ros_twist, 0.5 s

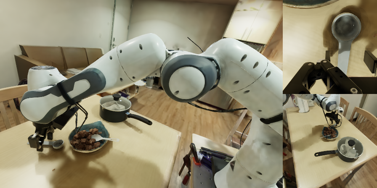R 766 149 16, 5 4 -100, -39 92 2, 62. Camera 314 417 511, 25 -88 -40, -92 -35 20

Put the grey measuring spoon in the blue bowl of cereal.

twist: {linear: {x: 0.000, y: 0.000, z: 0.000}, angular: {x: 0.00, y: -0.01, z: 0.00}}
gripper: {position: 0.061}
